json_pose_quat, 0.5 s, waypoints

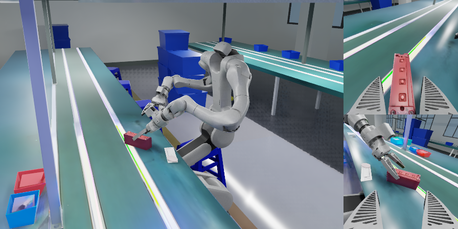R 394 -194 128, 58 66 -48, 79 -60 14, 119. L 511 -40 75, 46 -60 -66, -79 -61 0, 104. Camera 905 1630 832, -32 -88 -34, -94 34 0
{"right": {"position": [0.394, -0.194, 0.128], "rotation": [0.174, -0.752, -0.414, -0.482], "gripper": 0.119}, "left": {"position": [0.511, -0.040, 0.075], "rotation": [0.182, 0.816, -0.402, 0.372], "gripper": 0.104}}

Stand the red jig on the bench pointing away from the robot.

{"right": {"position": [0.394, -0.195, 0.128], "rotation": [0.173, -0.753, -0.413, -0.482]}, "left": {"position": [0.528, -0.062, 0.060], "rotation": [0.190, 0.812, -0.403, 0.377], "gripper": 0.089}}
